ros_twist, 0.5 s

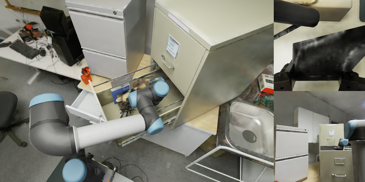R 516 -215 252, 18 22 -96, 80 -60 2, 47. Camera 24 -355 1105, 53 25 -81, 42 -91 -1

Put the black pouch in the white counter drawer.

twist: {linear: {x: 0.028, y: 0.090, z: 0.223}, angular: {x: -0.72, y: 0.06, z: 0.29}}
gripper: {position: 0.007}
